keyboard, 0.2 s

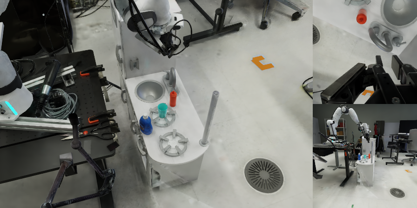R 56 884 1014, 17 97 15, -70 1 72, 21. Camera 1202, 0 77 63, 100 -1 0

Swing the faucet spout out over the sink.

> d17 f19 w9 q2 x5
